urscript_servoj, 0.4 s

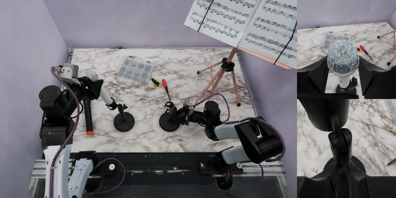R joints 21 82 11 56 -50 -12, 232 -82 95, 31 94 -15, 95 -32 1, 16. L joints 2 39 58 -23 24 -10, 253 243 374, 93 -37 -6, -35 -92 20, 51. Camera -169 47 963, 50 -1 -87, -1 -100 0
servoj([0.3580, 1.4265, 0.1998, 0.9842, -0.8728, -0.2058]) # right
rq_move(210) # right
servoj([0.0382, 0.6747, 1.0106, -0.3969, 0.4201, -0.1768]) # left
rq_move(111) # left

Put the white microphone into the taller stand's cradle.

servoj([0.3566, 1.4268, 0.2005, 0.9522, -0.8630, -0.2176]) # right
rq_move(255) # right
servoj([-0.0514, 0.5675, 0.7778, -0.2640, 0.3279, -0.1772]) # left
rq_move(231) # left
